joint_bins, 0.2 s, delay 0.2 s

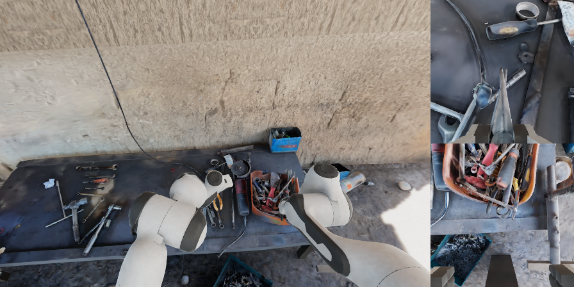R joints 0 -39 1 -159 0 119 45, 322 -300 307, -2 -1 -100, 1 -100 1, 78. L joints -37 36 15 -118 20 172 -15, 590 49 78, 38 3 -93, 22 -97 5, 17. Camera -45 29 1133, 68 0 -73, -4 -100 -3

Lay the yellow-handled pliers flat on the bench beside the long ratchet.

128 128 128 128 128 128 128 255 142 120 120 121 123 125 144 0
